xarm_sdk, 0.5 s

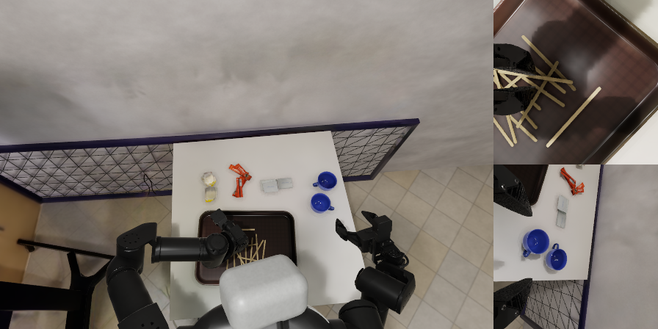R 377 -351 245, 79 19 -59, 24 -97 1, 92. L 308 63 31, 0 1 -100, 59 -81 -1, 16. Camera 73 20 1316, 44 -1 -90, -4 -100 -1
right.set_servo_cartesian([377.3, -351.0, 245.2, 179.4, -54.1, 14.3])
right.set_gripper_position(850)
left.set_servo_cartesian([308.1, 62.6, 31.1, -179.6, -0.1, 36.3])
left.set_gripper_position(145)

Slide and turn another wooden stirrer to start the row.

left.set_servo_cartesian([299.7, 67.0, 31.4, -179.5, 0.0, 32.1])
left.set_gripper_position(155)
